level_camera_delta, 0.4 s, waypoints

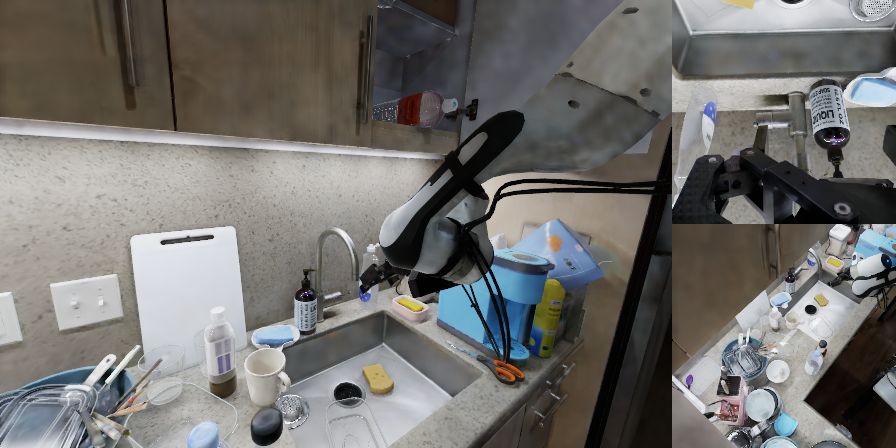R 112 297 640, -35 78 52, -84 -2 -54, 88. Camera 540, 1 21 98, 100 -3 0

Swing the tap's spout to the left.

R432511568507500502500
